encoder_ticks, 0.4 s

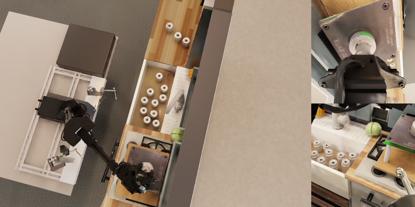R joints -30 29 -33 19 101 81, 368 -150 200, 8 31 -95, -95 31 2, 34. Camera 399 -114 1241, -5 20 -98, 97 24 0
1705,2377,1670,2259,3192,2969,34

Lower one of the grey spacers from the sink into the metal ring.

1707,2367,1723,2265,3152,2956,0
